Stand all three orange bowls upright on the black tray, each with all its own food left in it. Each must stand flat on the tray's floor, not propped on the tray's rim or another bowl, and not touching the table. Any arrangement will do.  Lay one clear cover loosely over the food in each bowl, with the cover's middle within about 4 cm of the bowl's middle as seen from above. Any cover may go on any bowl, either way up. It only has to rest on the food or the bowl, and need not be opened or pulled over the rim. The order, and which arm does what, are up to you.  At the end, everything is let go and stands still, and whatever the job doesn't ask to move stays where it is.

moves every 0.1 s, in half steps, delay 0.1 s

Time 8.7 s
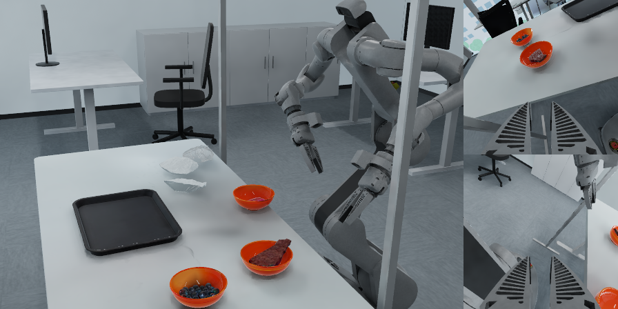C520 R577691720529572436435466432040e595634851 L581690617443571459478535591039e697591691 E500533

B521496494
B521497494
B522497494
B522497494
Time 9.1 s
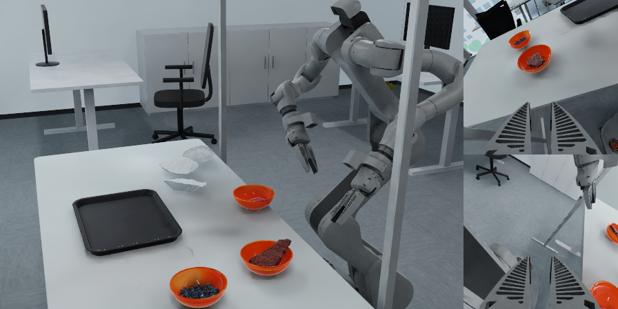C520 R572691720528572436434466433040e591634851 L575690616442571459479535591039e692591689 E500533

B522497494
B522497494
B522497494
B522497494
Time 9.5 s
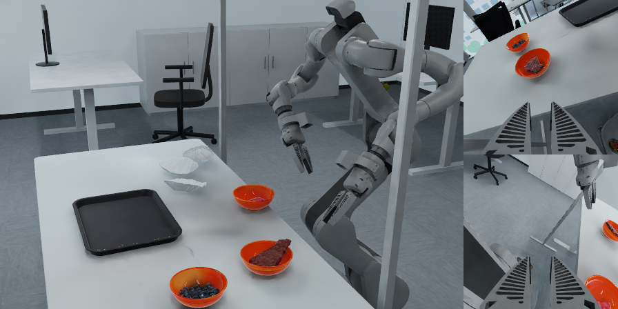C520 R567691719527572436433466434040e588634850 L568690616442571460480535591039e686591687 E500533

B522497494
B522496494
B522496494
B522496494
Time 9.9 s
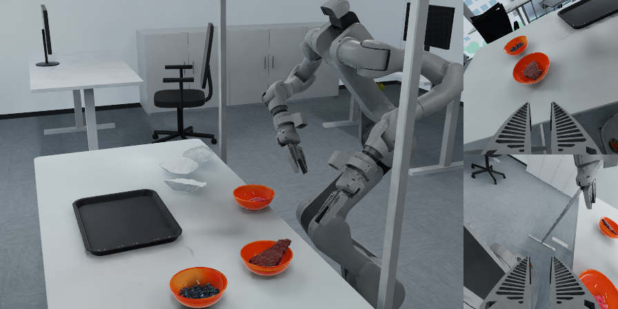C520 R561691719526572435433466435040e584634849 L562690616441571461481535592039e681591685 E500533

B522497494
B522497494
B521497494
B521497494
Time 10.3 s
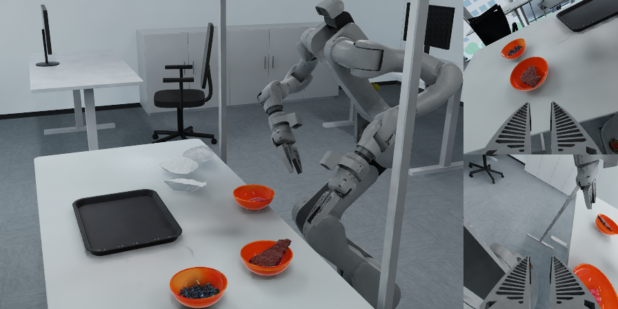C520 R556691719526572435432466435040e581634849 L556690615441571461482535592039e675591684 E500533

B521497494
B522497494
B522497494
B522497494
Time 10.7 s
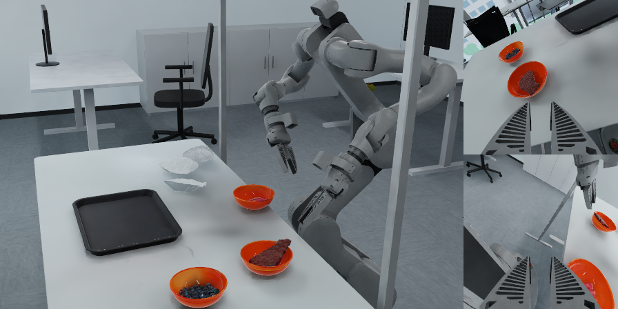C520 R551691719525572435431466436040e577634848 L549690615440571462483535592039e670591682 E500533

B522497494
B522497494
B522497494
B522496494
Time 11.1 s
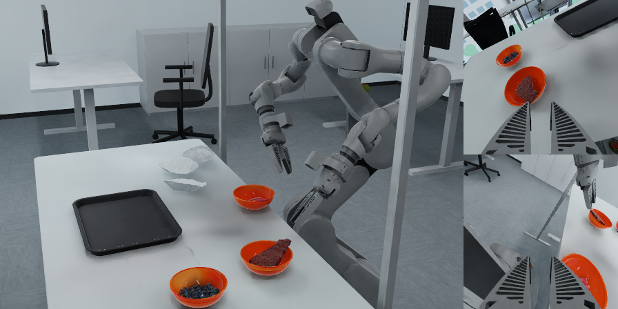C520 R546691718524572435430466437040e574634848 L543690615440571463484535592039e664591680 E500533

B522496494
B522496494
B522497494
B522497494
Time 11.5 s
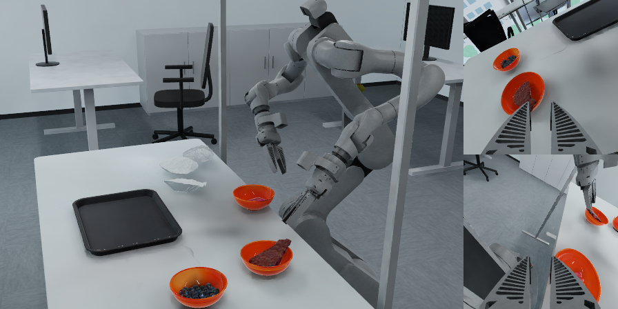C520 R541691719523572434429466438040e570634848 L537690615439571464486535592039e659591679 E500533

B522497494
B522497494
B517497495
B512498497
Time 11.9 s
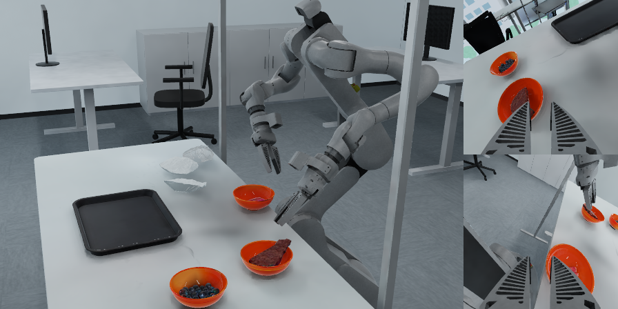C520 R536691718523572434429466439040e567634847 L530690615439571464487535593040e654591678 E500533

B507498499
hold
hold
hold
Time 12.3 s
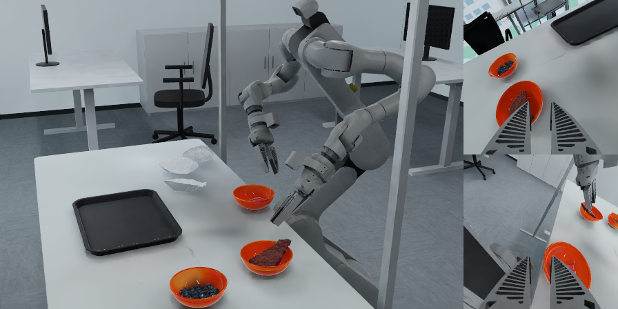C520 R535691718522572434429466439040e566634847 L529690615439571464487535593040e651593676 E500533

hold
L484516496
L471530490498500498500
L459548478
L452560471
L456558470
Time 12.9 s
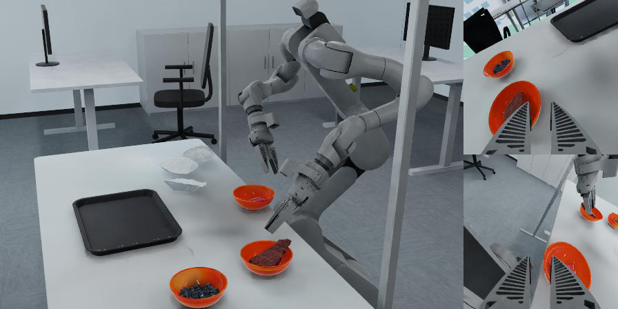C520 R535691718522572434429466439040e565634847 L523699613440571464487535593040e648601671 E500533

L463550473
L475536478
L482524483
L489510490498502500460
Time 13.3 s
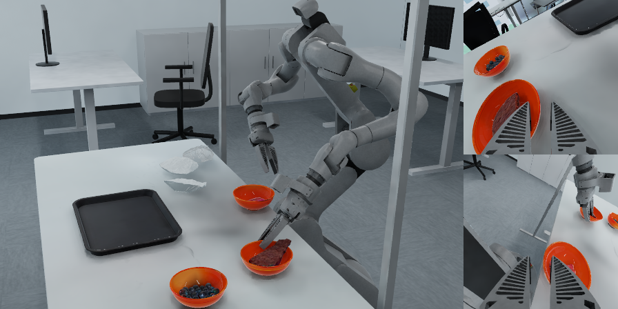C520 R535691718522572434429466439040e565634847 L518707609440571464487535593040e644610666 E500533

L495502495498502500460
L496498497498502500480
L498500498500500500494
L500500498500500500494
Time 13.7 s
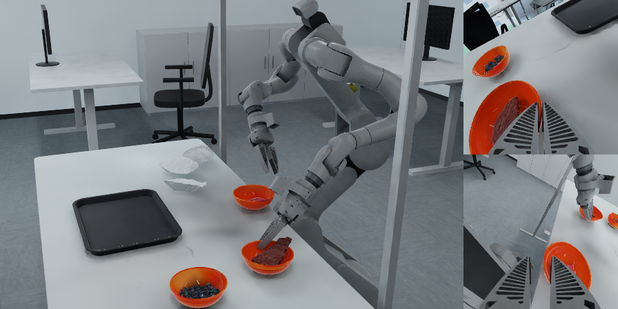C520 R535691718522572434429466439040e565634847 L517707608439571465488536593006e643611665 E500533

L500500498500500500494
L496484501
L489466505
L467446522
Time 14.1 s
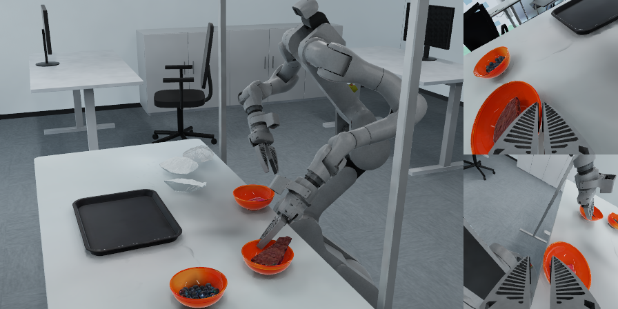C520 R535691718522572434429466439040e565634847 L516704608440571464488536592006e643612664 E500533

L451436534500504500494
L420436552500510502494
L402444565500516502494
L389456571500520502495
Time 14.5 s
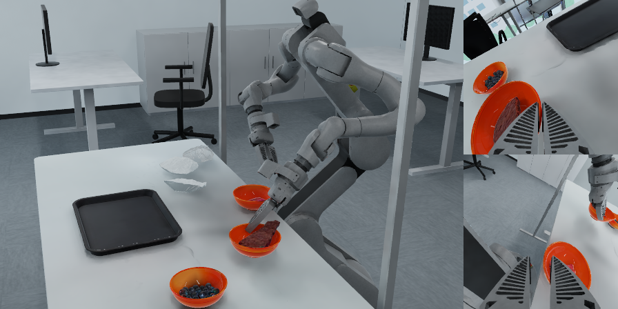C520 R535691718522572434429466439040e565634847 L503694618438572468493535593006e637617658 E500533

L387462571500522502495
L383470569498522502495
L381474570498524502495
L380478566497524504495
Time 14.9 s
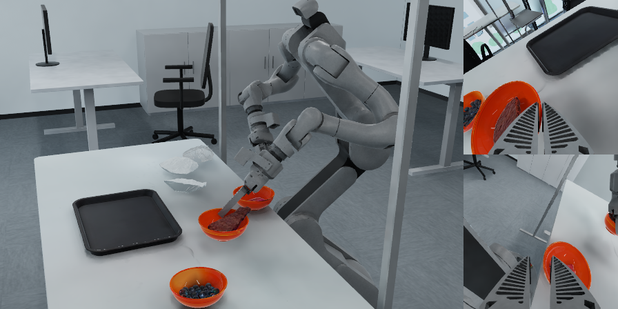C520 R535691718522572434429466439040e565634847 L482690633434572479508535593006e620628645 E500533

L382484566497524504495
L382488566500522502495
L382488564500522502495
L380490562497522504495
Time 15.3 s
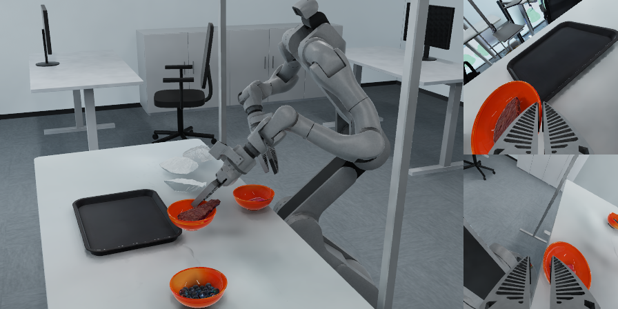C520 R535691718522572434429466439040e565634847 L460690648431572490523535591006e597635635 E500533

L383494561497522504495
L396498548500516502495
L408496540499512504495
L433498531499508504495
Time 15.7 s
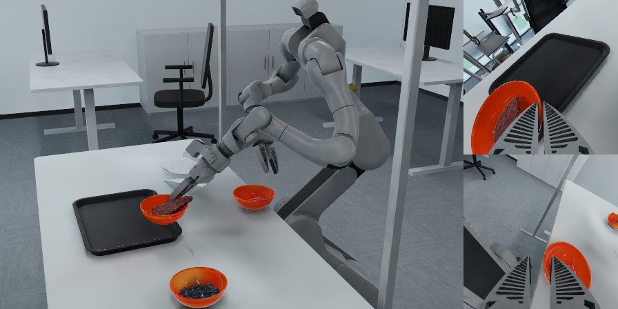C520 R535691718522572434429466439040e565634847 L441692660431572498534535587006e577637631 E500533

L453498522
L475496509e475494494
L486492500e489492492
L494494497
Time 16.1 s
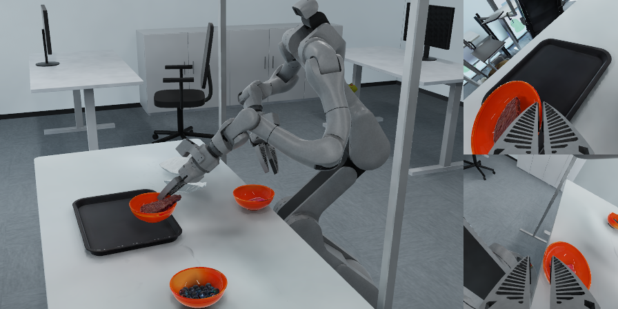C520 R535691718522572434429466439040e565635847 L435692662430571499535536586006e570637630 E500533

hold
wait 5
R491516491 L497524495
R485530480 L495550491
R478548469 L499566490
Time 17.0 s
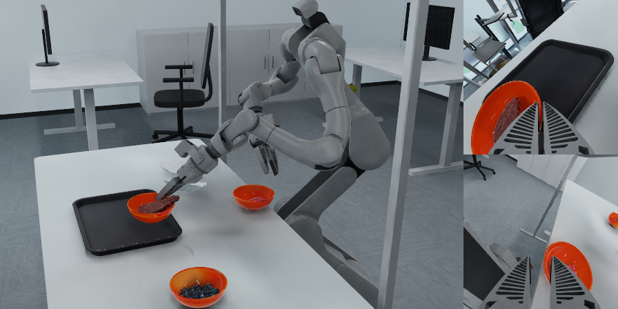C520 R534694717523572434428466439040e564637845 L434696662429571500536535586006e570637630 E500533

R479560461e474534466 L501564490
R483556461e476528470 L503550494
R480548467 L503538496
R489534474 L501518496500500500531
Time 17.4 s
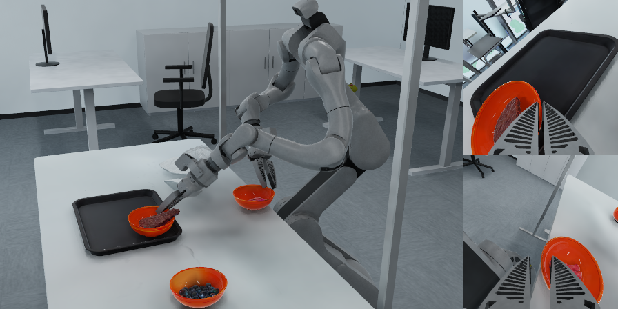C520 R532706710523572434429467439040e562642839 L434706662430571500535536586006e572638631 E500533

R495524481 L501506496500500500531
R497512490500500500461 L505504497500500498523
R499502496500500498461 L504504499
R500500500500500500481 L514478504
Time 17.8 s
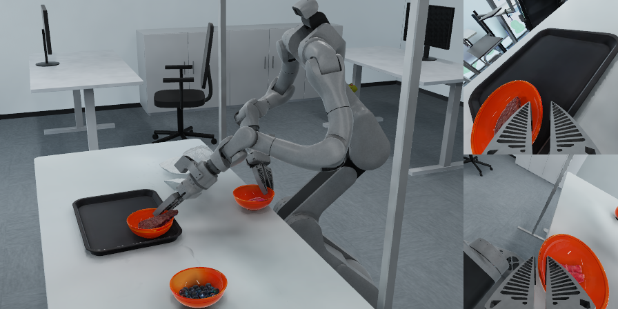C520 R531708707523572434429466439005e561644837 L434706661429571500536535586035e572638631 E500533

Re491494509 L525450511
Re489494509 L537412513
L547392509500502502500
R494482499 L557398467498500512500
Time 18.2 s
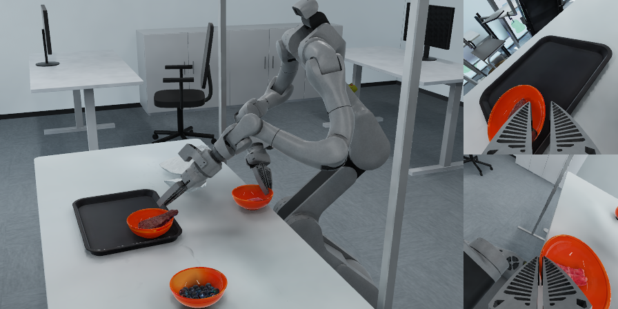C520 R531708708522572434429466439005e560644837 L439689662428570499534537586035e579635630 E500533

R488462498 L568420433500498518500
R454440496498506500496 L579458412500496518500
R428428494498510500496 L583484406502492516500
R395436486500522502496e447504491 L583502394501488508500
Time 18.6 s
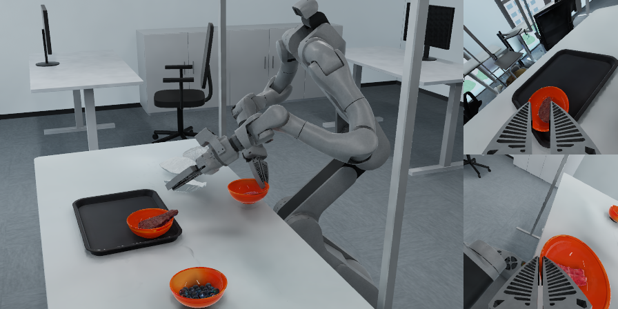C520 R523699708521572434426467442005e556645836 L450673642418557495524543587035e601627630 E500533

R376444479500534502496e450508483 L578510385500486502500
R360460477500542502496 L571514380499484494500
R358468473498544502496 L569516378500484488500
R356478472498544502496 L565520380501484478505
